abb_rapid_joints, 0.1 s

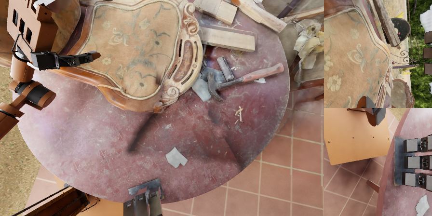R joints 109 -46 -130 -103 -43 -41 88, 229 -143 23, -19 -5 -98, -86 -46 19, 63, tips -133 -47 137, -168 -121 127, -146 -150 120, -119 -175 115. L joints -54 -107 -121 114 -157 -63 -27, 402 435 190, 55 4 -83, 53 75 39, 121, tips -132 38 143, -216 178 107, -191 209 105, -161 232 94. Camera 433 63 565, 11 18 -98, 87 -50 1
T_ROB_R: MoveAbsJ [109.1,-45.8,-130.4,-103.1,-43.5,-40.8,88.5], vmax, fine, tool0;
T_ROB_R: g_MoveTo 63.2;
T_ROB_R: Set_thumb [-133.0,-46.5,136.6];
T_ROB_R: Set_index [-168.1,-121.1,127.2];
T_ROB_R: Set_middle [-146.4,-150.1,119.6];
T_ROB_R: Set_ring [-119.0,-174.6,114.5];
T_ROB_L: MoveAbsJ [-54.3,-107.1,-120.6,113.6,-157.0,-62.8,-27.4], vmax, fine, tool0;
T_ROB_L: g_MoveTo 121.0;
T_ROB_L: Set_thumb [-131.5,37.5,143.2];
T_ROB_L: Set_index [-216.3,177.9,106.6];
T_ROB_L: Set_middle [-191.0,208.5,105.3];
T_ROB_L: Set_ring [-161.0,232.4,93.9];

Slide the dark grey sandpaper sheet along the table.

T_ROB_R: MoveAbsJ [109.6,-45.3,-130.9,-103.6,-44.2,-40.4,89.9], vmax, fine, tool0;
T_ROB_R: g_MoveTo 62.1;
T_ROB_R: Set_thumb [-133.1,-46.3,136.8];
T_ROB_R: Set_index [-167.9,-121.1,127.6];
T_ROB_R: Set_middle [-146.1,-149.9,120.2];
T_ROB_R: Set_ring [-119.0,-174.7,114.7];
T_ROB_L: Set_index [-215.8,177.5,107.2];
T_ROB_L: Set_middle [-190.7,208.3,105.6];
T_ROB_L: Set_ring [-160.4,231.9,94.4];
